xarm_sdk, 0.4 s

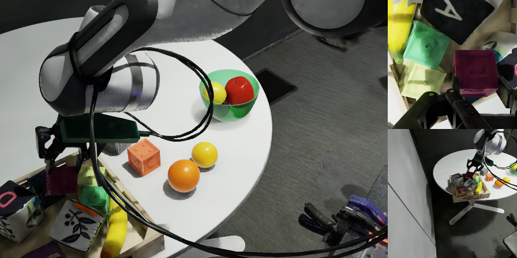R 703 142 123, 21 34 -92, 47 79 40, 51. Camera 121 525 824, 42 -60 -68, -82 -57 0
arm.set_servo_cartesian([703.4, 142.2, 122.7, 156.7, 0.4, 148.9])
arm.set_gripper_position(493)

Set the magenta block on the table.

arm.set_servo_cartesian([649.7, 58.8, 197.9, 161.6, -9.7, 168.8])
arm.set_gripper_position(117)
